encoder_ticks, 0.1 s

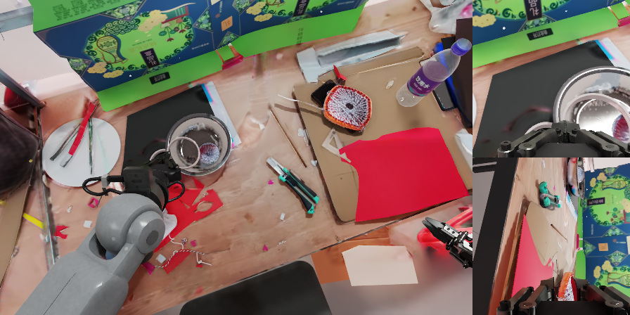R joints -2 -4 -109 93 -27 4 63, 316 -424 99, 86 42 -29, 26 11 96, 21. L joints 4 -57 47 -81 -86 32 -35, 662 77 88, 66 -20 -73, -30 -95 0, 3. Camera 388 2 772, 29 -11 -95, -33 -94 0
2022,2003,804,3107,1746,2093,2765,21,2092,1401,2588,1131,1070,2413,1650,3

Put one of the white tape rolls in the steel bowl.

2022,2003,804,3107,1746,2093,2765,22,2085,1328,2613,1170,1049,2393,1611,0
